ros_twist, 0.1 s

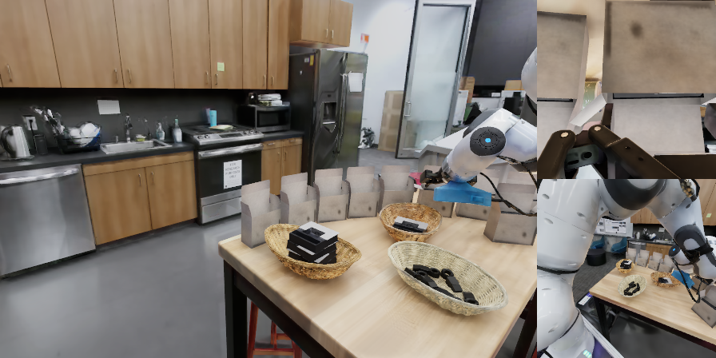R 621 -433 105, 57 -57 -59, 70 71 0, 82. Camera 77 516 423, 84 -45 -31, -47 -88 1

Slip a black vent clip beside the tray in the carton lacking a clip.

twist: {linear: {x: 0.002, y: 0.004, z: 0.001}, angular: {x: 0.00, y: 0.00, z: 0.00}}
gripper: {position: 0.082}
